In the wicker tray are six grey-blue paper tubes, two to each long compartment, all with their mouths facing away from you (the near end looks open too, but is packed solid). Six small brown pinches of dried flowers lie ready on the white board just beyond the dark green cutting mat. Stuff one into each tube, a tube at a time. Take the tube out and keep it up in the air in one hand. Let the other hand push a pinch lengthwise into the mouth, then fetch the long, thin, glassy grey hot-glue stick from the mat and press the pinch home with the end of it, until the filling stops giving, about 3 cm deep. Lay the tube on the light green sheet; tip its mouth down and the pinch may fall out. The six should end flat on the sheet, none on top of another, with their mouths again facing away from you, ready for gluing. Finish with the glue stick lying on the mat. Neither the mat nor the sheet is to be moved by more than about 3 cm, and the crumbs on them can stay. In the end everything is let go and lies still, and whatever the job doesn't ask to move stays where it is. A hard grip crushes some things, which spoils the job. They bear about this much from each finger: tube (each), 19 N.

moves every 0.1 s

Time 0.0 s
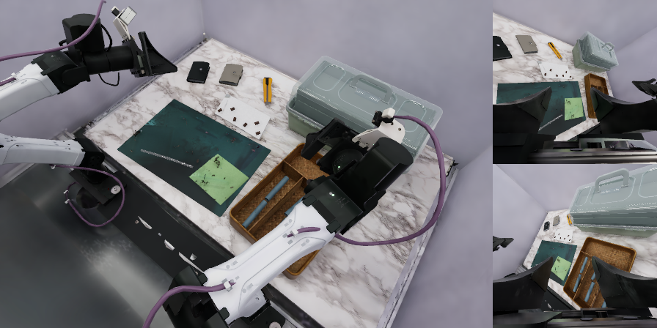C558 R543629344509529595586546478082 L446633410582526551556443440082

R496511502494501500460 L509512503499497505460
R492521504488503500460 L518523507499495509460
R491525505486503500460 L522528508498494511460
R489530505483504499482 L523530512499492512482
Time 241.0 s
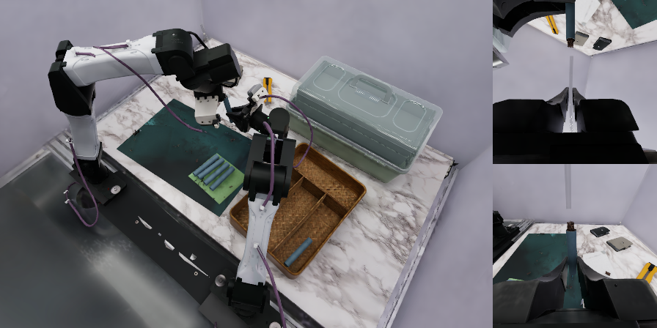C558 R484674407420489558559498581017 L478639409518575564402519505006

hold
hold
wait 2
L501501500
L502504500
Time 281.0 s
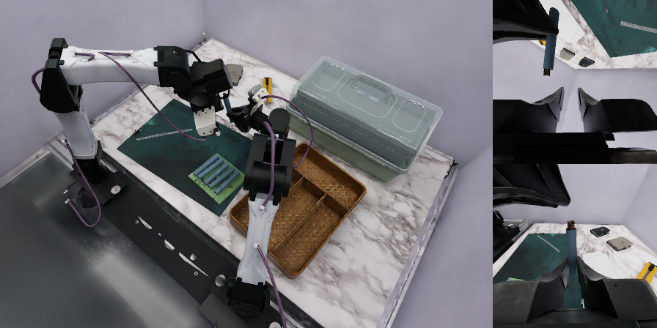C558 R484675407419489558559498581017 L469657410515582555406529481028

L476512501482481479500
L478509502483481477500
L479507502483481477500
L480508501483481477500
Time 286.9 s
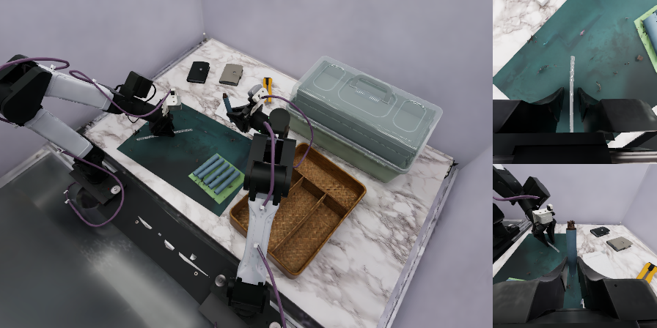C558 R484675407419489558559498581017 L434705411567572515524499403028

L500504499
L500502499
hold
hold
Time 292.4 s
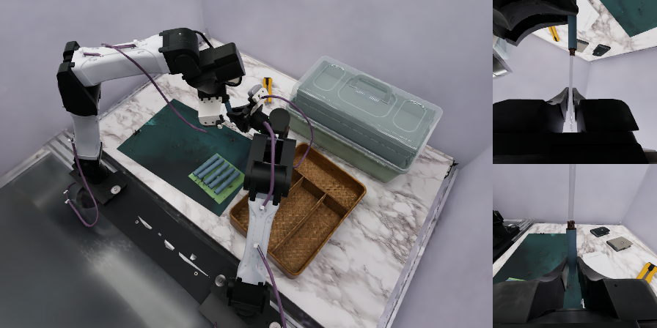C558 R484675407419489558559498581017 L480642409517579559402518504006

L494486500507499499495
L493484500507499499495
L492483500507499499495
L492483500507499499495
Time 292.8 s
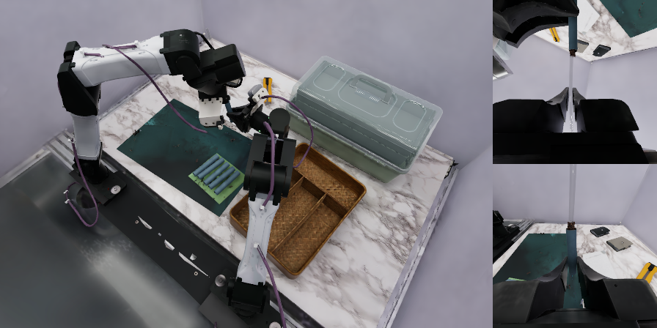C558 R484675407419489558559498581017 L480643409517579559402518504006

L492483500507499499495
L492484501506499499495
L493486502505499499495
L494490502503499499495
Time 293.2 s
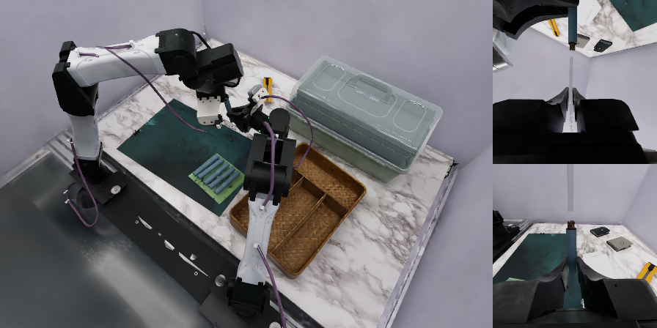C558 R484675407419489558559498581017 L479639409518575563402520505006

L496496502
L499502500
L500504500
L500504499
L500504499
L501504499
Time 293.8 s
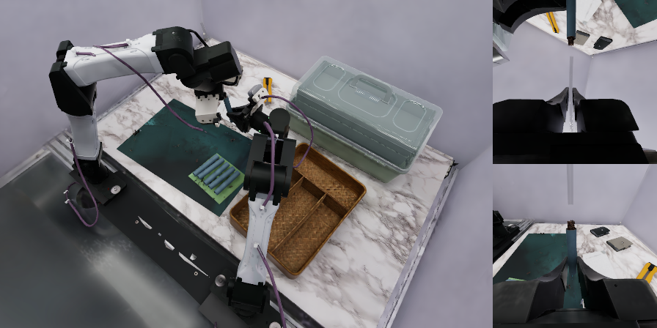C558 R484675407419489558559498581017 L478638409518575564402520505006

L501504500
L501503500
L501503500
L501503500
L501503499
L501502500
L502502500
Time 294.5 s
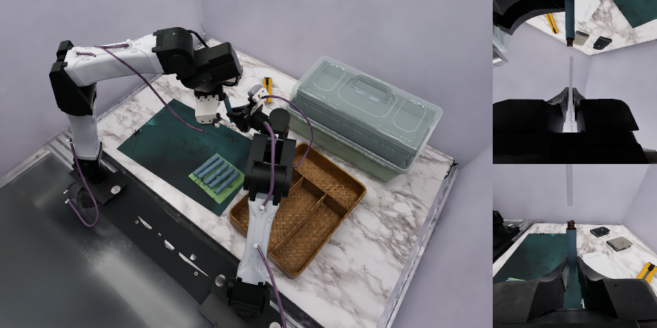C558 R484675407419489558559498581017 L478638409517575564402519505006

L502501500
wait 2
L503504499
L504506499
L505508499
L506509499
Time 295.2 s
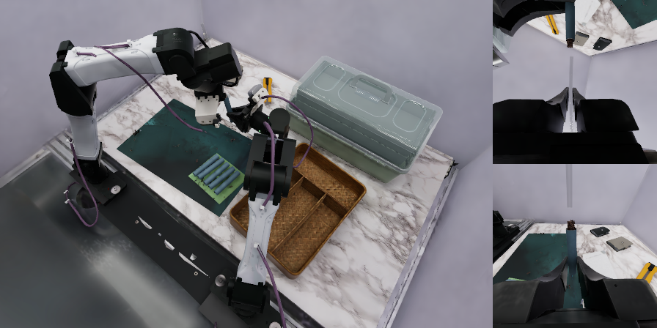C558 R484675407419489558559498581017 L478639409517575564402519505006

L506510499
L506511498
L505510498
L505507498
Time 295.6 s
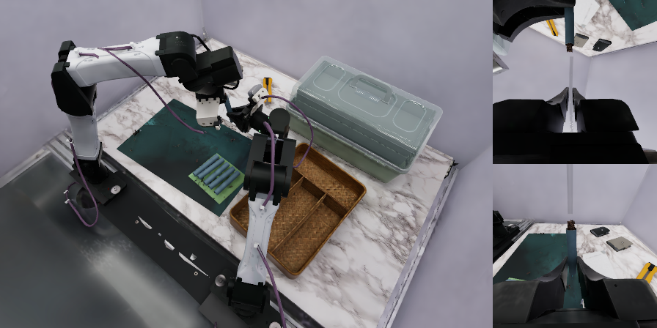C558 R484675407419489558559498581017 L479641409517575564402518505006

L505504498
L505503498
L504503498
L504503498
L504503499
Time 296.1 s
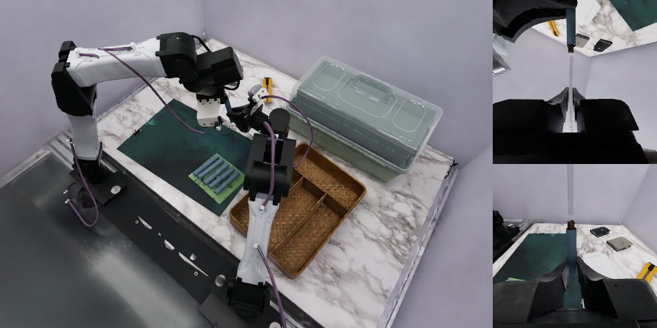C558 R484675407419489558559498581017 L479641409518575564402519505006

L503503499
L501502500
hold
hold
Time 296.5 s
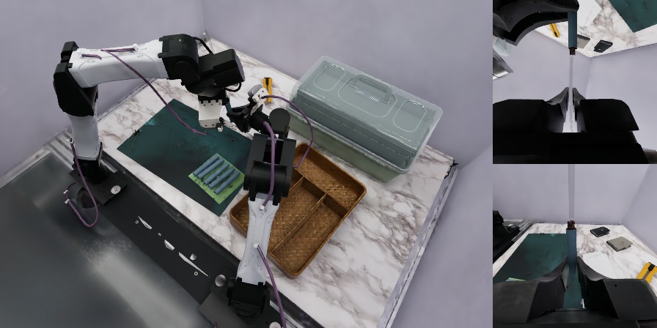C558 R484675407419489558559498581017 L480642409518575564402519505006

hold
L499501500
L498502500
L499504500
L499504500
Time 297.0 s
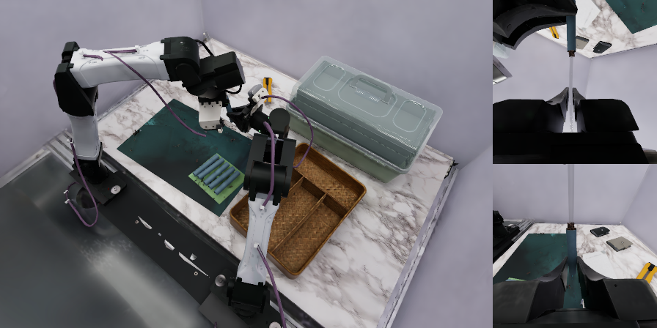C558 R484675407419489558559498581017 L480644409517575563402518505006

L500503499
L500503499
L500501499
L500500499
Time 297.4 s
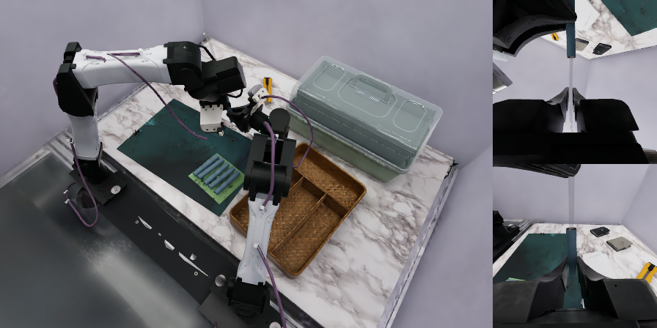C558 R484675407419489558559498581017 L480646408516576563402517505006

L499498500
L499496500
L498494500
L498494500
